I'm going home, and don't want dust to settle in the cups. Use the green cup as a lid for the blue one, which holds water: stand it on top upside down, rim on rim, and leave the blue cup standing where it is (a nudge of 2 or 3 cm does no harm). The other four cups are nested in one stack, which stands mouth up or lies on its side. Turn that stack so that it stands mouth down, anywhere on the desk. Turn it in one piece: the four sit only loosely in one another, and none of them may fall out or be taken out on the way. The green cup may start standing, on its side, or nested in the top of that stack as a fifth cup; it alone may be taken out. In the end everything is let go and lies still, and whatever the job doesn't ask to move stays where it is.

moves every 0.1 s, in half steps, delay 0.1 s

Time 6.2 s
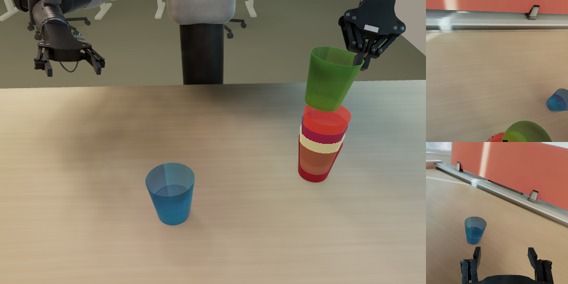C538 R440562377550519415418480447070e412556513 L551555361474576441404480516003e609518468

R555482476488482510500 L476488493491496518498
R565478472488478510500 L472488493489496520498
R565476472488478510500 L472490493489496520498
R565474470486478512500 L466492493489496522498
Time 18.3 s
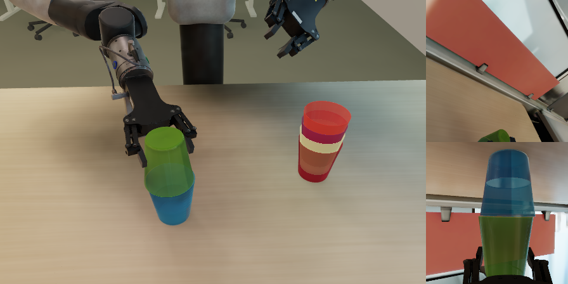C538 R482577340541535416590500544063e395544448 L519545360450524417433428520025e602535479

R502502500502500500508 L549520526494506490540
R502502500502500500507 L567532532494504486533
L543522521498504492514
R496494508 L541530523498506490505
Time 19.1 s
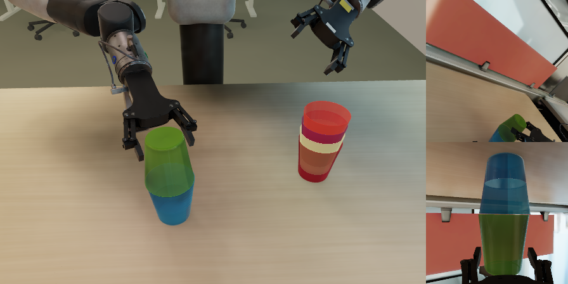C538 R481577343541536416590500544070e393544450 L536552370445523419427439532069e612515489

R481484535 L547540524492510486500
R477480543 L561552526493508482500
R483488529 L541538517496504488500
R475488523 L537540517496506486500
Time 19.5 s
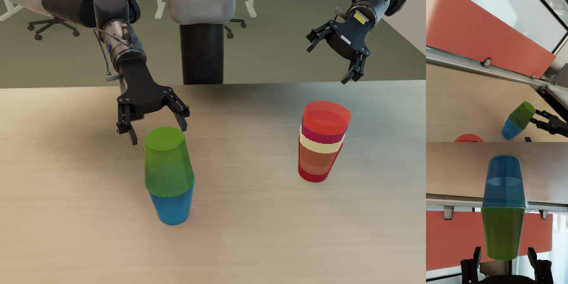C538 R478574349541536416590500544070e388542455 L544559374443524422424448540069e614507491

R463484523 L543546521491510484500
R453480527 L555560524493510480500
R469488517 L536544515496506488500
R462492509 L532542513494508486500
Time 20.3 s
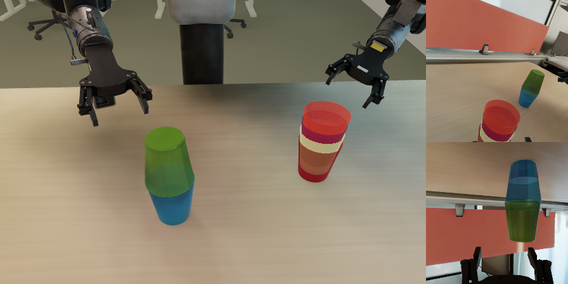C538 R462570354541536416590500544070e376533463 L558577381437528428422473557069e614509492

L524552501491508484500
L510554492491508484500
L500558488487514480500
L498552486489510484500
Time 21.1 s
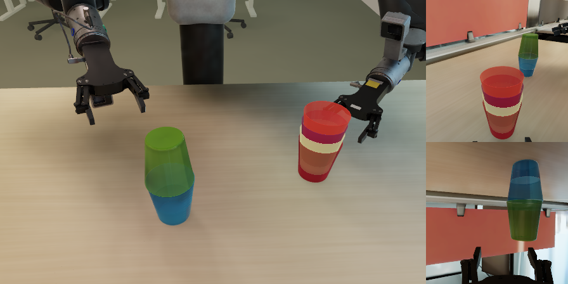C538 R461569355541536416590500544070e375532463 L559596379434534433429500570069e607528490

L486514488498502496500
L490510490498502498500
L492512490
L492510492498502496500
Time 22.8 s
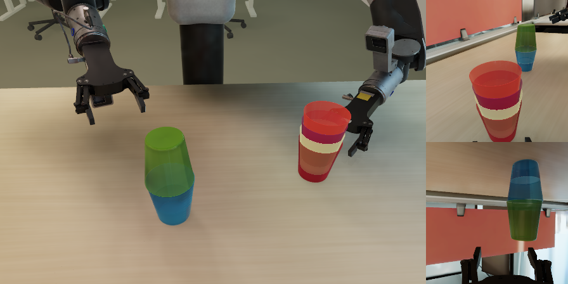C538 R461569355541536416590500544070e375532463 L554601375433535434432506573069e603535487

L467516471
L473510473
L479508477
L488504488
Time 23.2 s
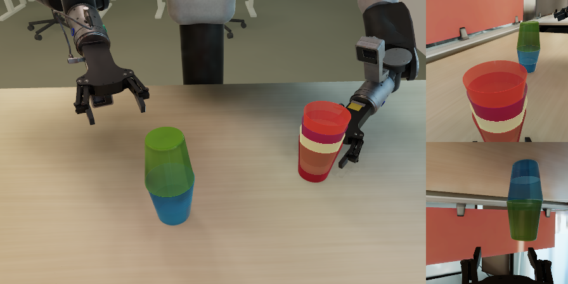C538 R461569355541536416590500544070e375532463 L549604370433535434431505572069e599540483

L490504490
L490506488
L488506488
L490504490
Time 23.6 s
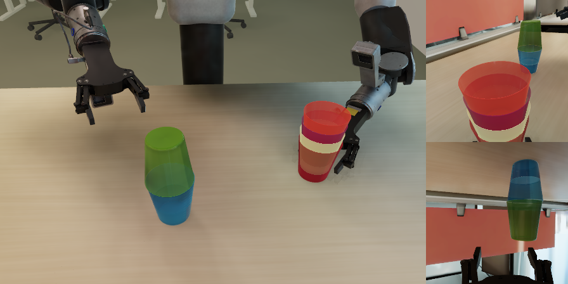C538 R461569355541536416590500544070e375532463 L546605368433535434431505572069e597542481

L490504492
L490504490
L492504492
L496502496500500502473
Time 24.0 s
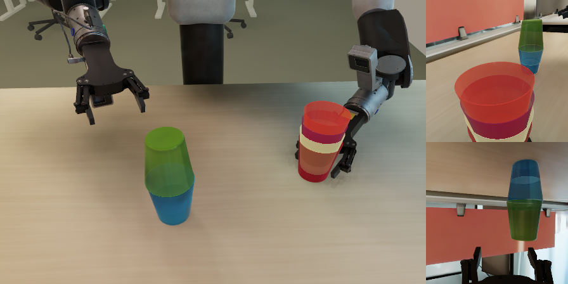C538 R461569355541536416590500544070e375532463 L544606366433535434431505572069e596543480

L500500498500500502473
L500500500500500500479
L500500500500500500480
L500500500500500500480
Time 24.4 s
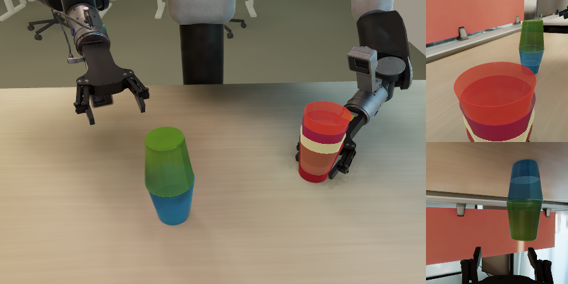C538 R461569355541536416590500544070e375532463 L544606365433534434431505572063e596543479

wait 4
L492484506504504490490
L486470510509510478490
L480468511511514470490
L480472507511516468490
L478478507509516470490
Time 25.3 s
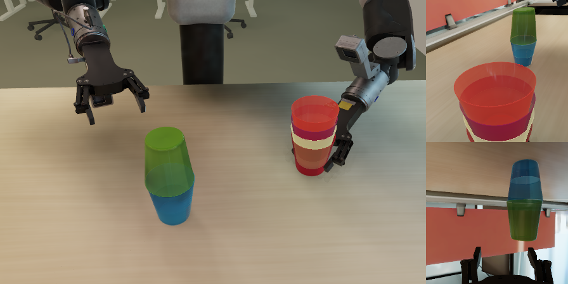C538 R461569355541536416590500544070e375532463 L542604368436551442437509577063e600538479

L480482505509516470490
L480486507511516470490
L480484503511516470490
L480484503511514470490
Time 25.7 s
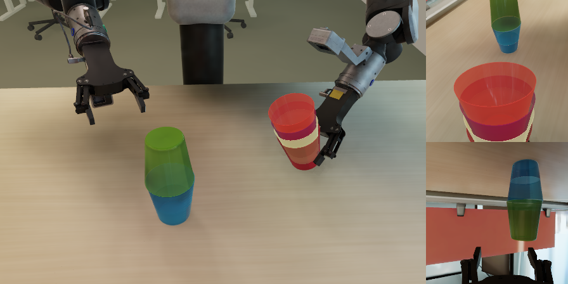C538 R461569355541536416590500544070e375532463 L539603370444569454449514585063e602533474

L480486501509514470490
L478486503509516470490
L478488503511516470490
L478486501511516470490
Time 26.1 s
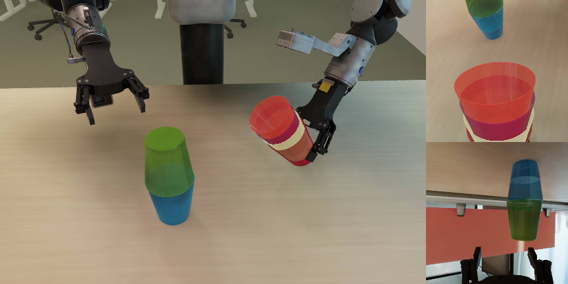C538 R461569355541536416590500544070e375532463 L537602372458584467461516591063e601531466

L478488499511516470490
L480490499511516470490
L482492499511516470490
L486492500511514470490
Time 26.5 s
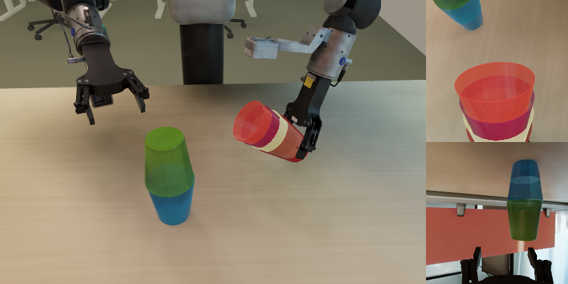C538 R461569355541536416590500544070e375532463 L534602374474594479475514596063e597529454

L486492500511514470490
L486496500511516468490
L488498500511516468490
L488500498511516468490
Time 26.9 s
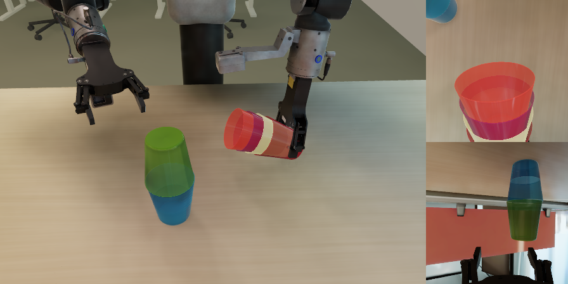C538 R461569355541536416590500544070e375532463 L532602376494599490487509599063e590524441

L492504498511514468490
L494506496507512476490e456454445
L496510496505508484490e467458459
L506508490501506484490
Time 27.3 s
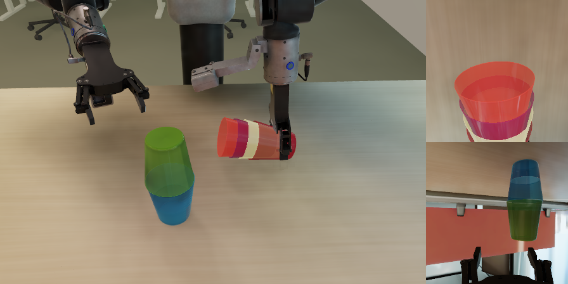C538 R461569355541536416590500544070e375532463 L530604377513599498498502600063e580517429

L502510494502506486490
L500512498504506486490
L500506496502504492490e477474479
L498500496e488474486
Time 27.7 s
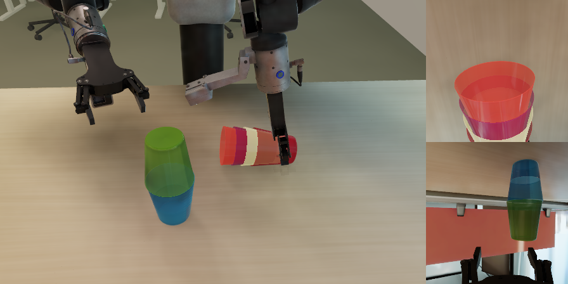C538 R461569355541536416590500544070e375532463 L530606376520598500501500600064e576515425

L504500496
hold
hold
hold
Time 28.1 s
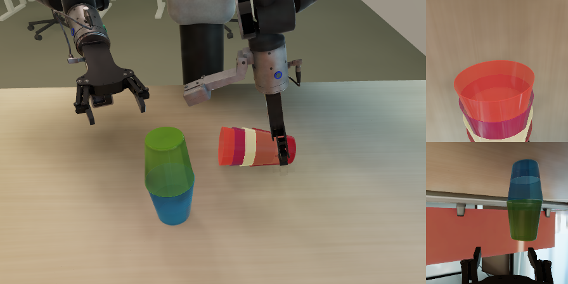C538 R461569355541536416590500544070e376532463 L530606376521598500502499600064e575512424

R512510506510508492460 L502500498500500500514
R524520513522518487460 L502500498500500500508
R535520517527520483460 L500500498498500508506
R537516517527520481467 L498500500495500518500e532488513
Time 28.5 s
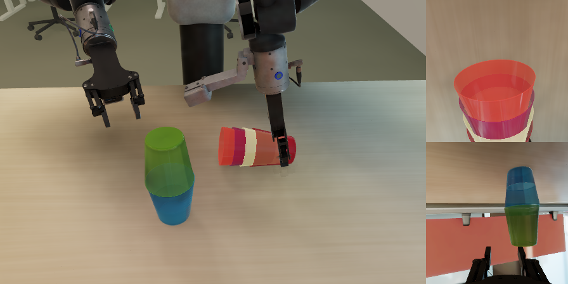C538 R463573356536543417593491535034e379536462 L530606376521598500502500600069e575512424

R534516515527522483479 L500502504497498522500e539488519
R534514515525522483491 L506498498495500518500
R534512515525520481500 L502498500495500520500
R530514515527520483500 L498500504497500522500
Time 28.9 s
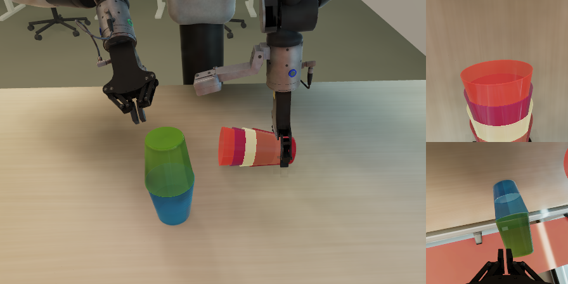C538 R469576359528554421595474516003e387544460 L530606375507600496502504600069e582511428

R528512513527522483500 L500500504497498522500
R528512511527522483500 L500500502497498522500
R528512509527522483500 L500500502497500522500
R526512509525522483500 L500500502497500522500
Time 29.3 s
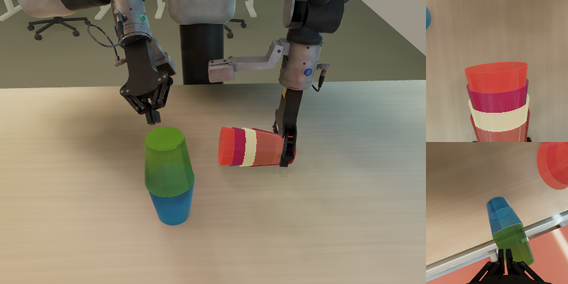C538 R474580363523567429592462495002e396550458 L529606375491599494501506600069e589513434

R526510509525522483500 L500500502495500522500
R524512509527522483500 L500502502495500522500
R524512509527522481500 L500502504497500522500
R524512509527522483500 L502500504497500520500
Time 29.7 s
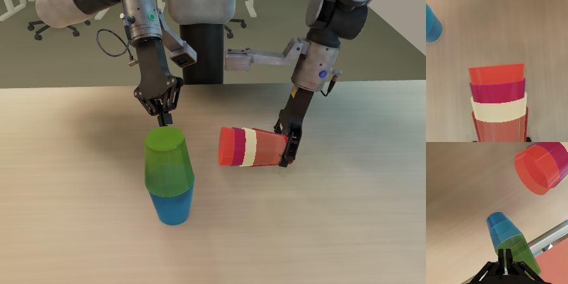C538 R478583365521576439584454472002e405554455 L529606375476597491500509600069e595515440

R524512509527524483500e523496471 L504500500497498520500
R524510509527524483500e484462443 L504500500495500522500
R518510507524520487500 L504502500495500520500
R508510500522520489500 L504502502497500520500
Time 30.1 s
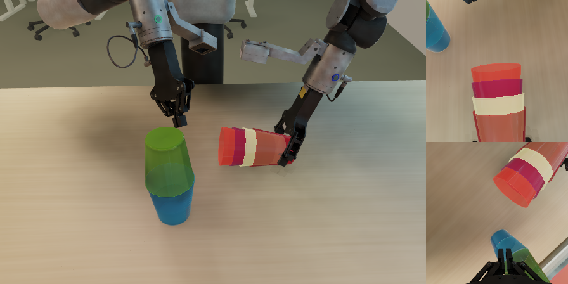C538 R484586369524585452571451449002e409553449 L528606375461592488499512599069e598516446

R514512504524522487500e489462456 L502500500497500522500
R514512506526522487500e493466460 L506502498495500520500
R512510500524522487500 L506502500495500520500
R514510502524522487500 L504502500497500520500
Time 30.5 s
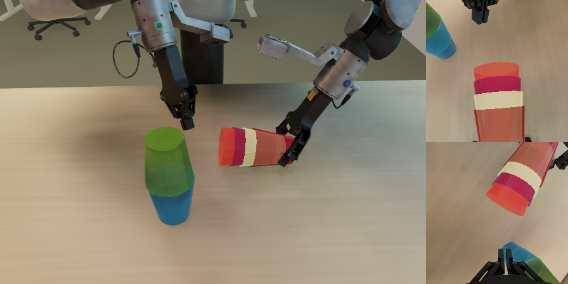C538 R487588370526590465557456430002e407546441 L528606375448584486499515599069e600518450

R520512509526522485500e511488480 L506502500497500520500
R518512507526522485500 L504502498495500520500
R516512505526522485500 L506502500495500520500
R518514507527522483500 L504502500495500520500
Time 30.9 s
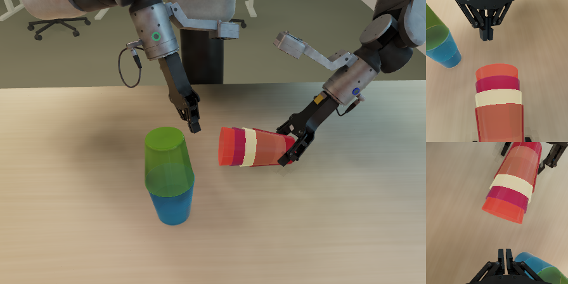C538 R490591372532592478540466415002e409545438 L528606375436575484497518598069e601520452

R518516509527522483500e502488486 L506502498497500520500
R518516509528522485500e497484484 L504502500497502520500
R500510496514514496500 L502502500498502512500
R506508498512512494500 L502504502498502510500e494520506
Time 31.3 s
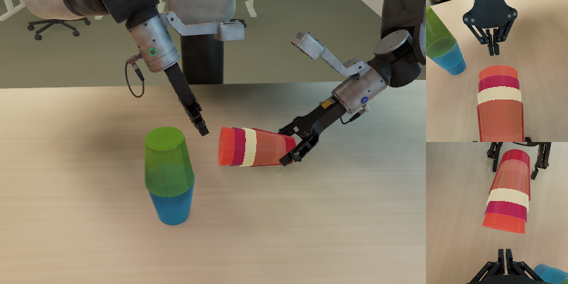C538 R494593374540591489523479405002e410544436 L528606375426565483496520598069e600523453

R512508504516514489500e496490492 L498498500498502514500e492522506
R510510502518514489500e492486490 L500502502500500514500
R500512496516514495500 L500502500498500512500
R506512498516514491500 L500502500498502512500
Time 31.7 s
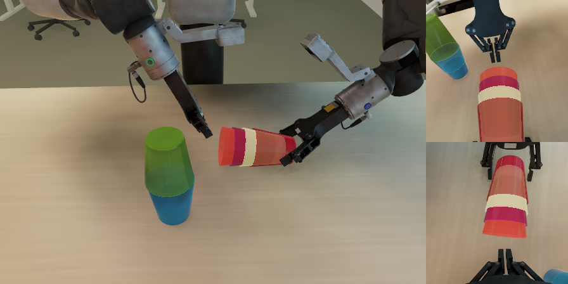C538 R495595375545589496513489401002e410543435 L528606375420558483495522597069e599526454

R512512502518514489500 L500500502498502514500
R506510502512510494500e490486490 L500500500498502508500
R502504500e486482488 L500502502500500502473
R490502494 L498500500500500500473
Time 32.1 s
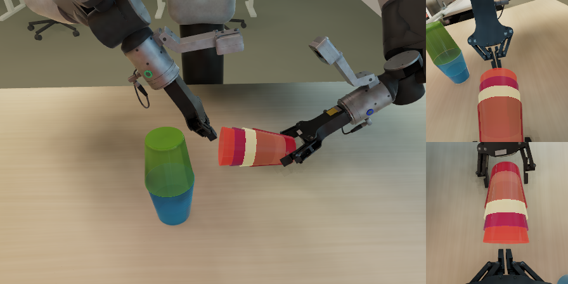C538 R498597375551586501505498400002e411543435 L528606375417552483494523597066e598528454

R496500496 L500498500500500500480
L500498500500500500481
L500498500500500500481
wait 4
R512504500
R524506501498500498500
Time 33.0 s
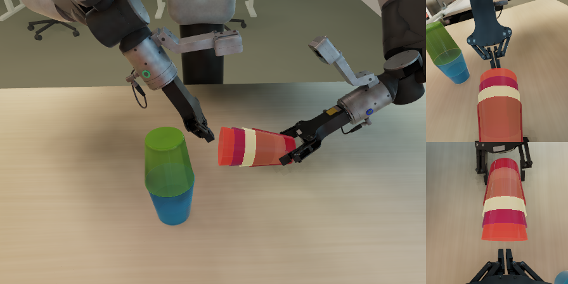C538 R497597375550587500504498400002e410542434 L528606375417552482494523597063e598528454

R532506503
R532508503e508492488
R520506503500504496500e498492494 L502496496496506496490
R504502498500508494500 L502492490490510492490
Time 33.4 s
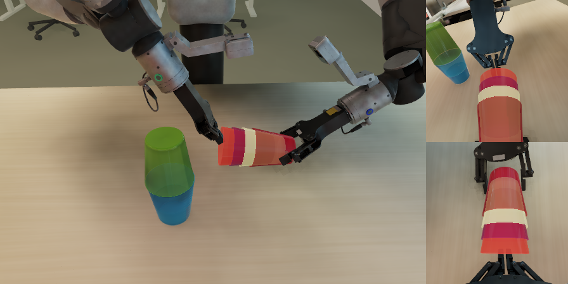C538 R502598375551586499504497400002e412542433 L528606375417553483495523597063e598528453

R500502498502516488500 L503482476483514483490
R504502498505520484500 L503476470479518479490
R504500500505520484500 L505466466477520477490
R506494498503520484500 L505460466477520477490
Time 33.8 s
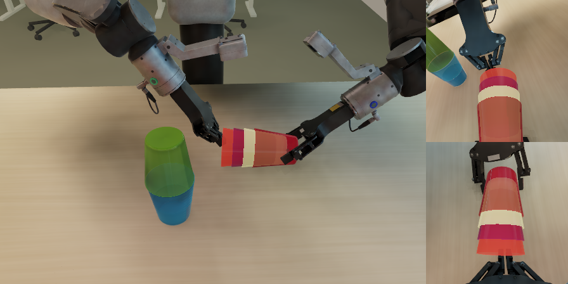C538 R503599374557582494493498400002e411545437 L530603372422561486510534594062e598525451

R508496496501520482500 L505460468477520477490
R510500496501518482500 L507464468477520477490
R512504496501516482500 L505468470477520475490
R516502495499516482500 L503468470477522477490
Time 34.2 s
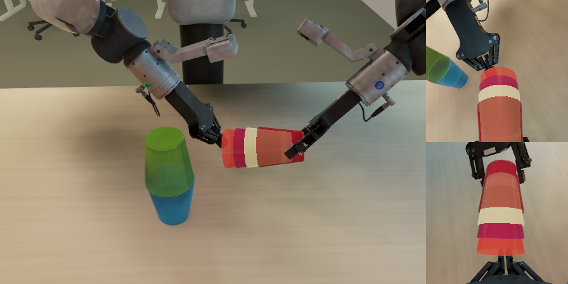C538 R504598372565575486479500402002e410550444 L531597366432572485530545584062e598520447

R518504495497516480500 L501468470477522477490
R520504495497514480500 L499470470477520477490
R518508495497514482500 L495468474477520477490
R518508493497514482500 L495470476477522477490
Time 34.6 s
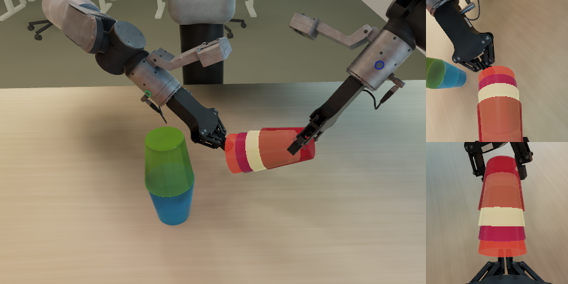C538 R506599369572565476469500405002e412555451 L533591360443580482550551570062e598516444

R518510495497514482500 L493470476477522477490
R518510493495514482500 L491472478479522477490
R518514495493512480500 L489476482479522477490e494496492
R518516495493512480500 L488480486477522477490e496498496
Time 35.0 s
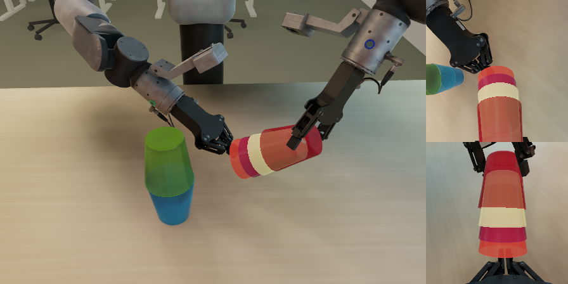C538 R510600367577554466460499408002e415559457 L533587356455586477568550553062e597513442

R514520494495514482500 L482482489477520479490
R516518495495514482500 L482484493479520479490
R514520498496512490500 L480486497479522479490
R510522500500512496500 L478488497477522477490
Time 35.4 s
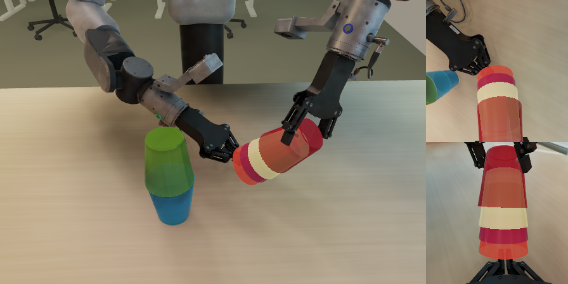C538 R512604365579543456452499412002e418562462 L531584354466589469583544535062e597512441

R494512508500512498500 L474490503477522477490
R479506519500512498500 L474494507479522477490
R461496529500508500500 L474498513481522475490
R451490536 L474500515479522475490
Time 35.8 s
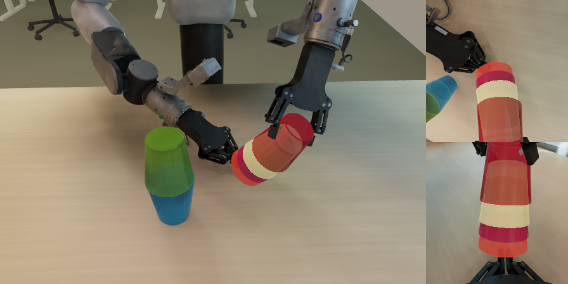C538 R510606367576542450445500416002e418563468 L527581353475587458593534515062e596511441

R447482534 L469504519479522475490
R455484531 L471506521483518479490
R469488521 L477504515488512486490
R477488517 L482504513488512486490
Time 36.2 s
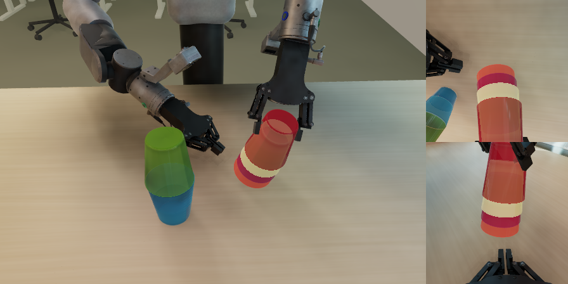C538 R501603373575542449444499417002e411562475 L522581356483584449598519499062e596511440

R479484515 L482506513486514486490
R480484513 L479506517488514488490e494514500
R486490510 L486506514494508492490
R492492506 L486508512494508492490
